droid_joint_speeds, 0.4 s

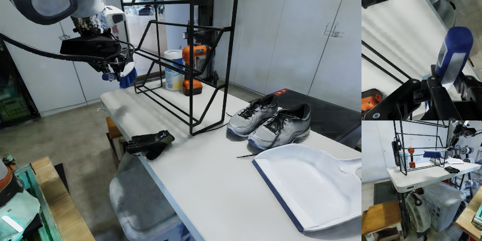R joints 15 -39 -18 -152 4 129 -47, 414 18 231, 27 25 -93, -68 73 0, 24. Camera 144 -593 440, 58 62 -53, 72 -70 -2

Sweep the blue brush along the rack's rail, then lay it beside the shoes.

[0.02, -0.09, 0.29, 0.14, 0.04, -0.17, 0.48, 1.00]
